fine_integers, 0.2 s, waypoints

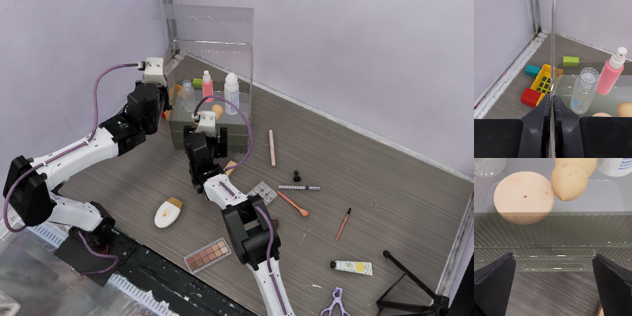R 408 196 104, 86 43 -28, 45 -89 0, 74. L 378 318 293, 88 45 -14, 45 -89 0, 3. Camera -231 -288 1215, 47 28 -84, 51 -86 0
40781,19622,10365,-22465,-5360,-16939,7373,37846,31830,29329,-21074,-5030,-18261,258

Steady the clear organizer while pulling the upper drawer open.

37100,17492,10367,-22534,-5216,-16912,5554,37828,31811,29331,-21080,-5018,-18253,0
